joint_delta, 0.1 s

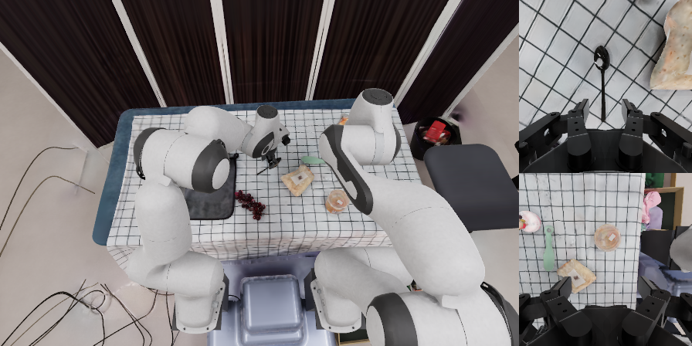R joints 1 -41 -1 -153 0 112 44, 327 -248 301, -1 1 -100, -100 -2 1, 85. L joints -11 22 -16 -126 11 148 -25, 493 -9 67, 1 -1 -100, -82 -58 0, 44. Camera -141 20 1128, 48 0 -88, -1 -100 -1

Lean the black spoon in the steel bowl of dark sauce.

L491531508529509495489501
